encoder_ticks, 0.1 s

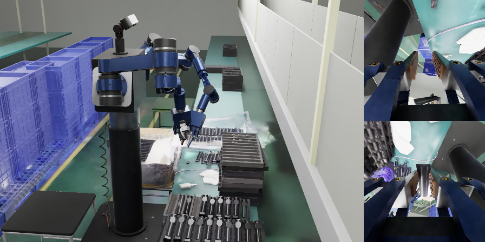R joints 3 40 -132 -95 -47 -10, 255 -80 227, 1 45 -89, -94 -29 -16, 20. L joints 26 47 -94 47 -42 78, 252 77 125, -33 -62 -71, 94 -32 -16, 28. Camera 430 -1775 928, -10 93 -34, 99 11 0
2080,2506,546,971,1514,1938,20,2344,2577,976,2582,1565,2941,28

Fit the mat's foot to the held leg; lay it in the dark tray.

2080,2506,546,971,1514,1938,0,2428,2550,965,2562,1641,3048,28
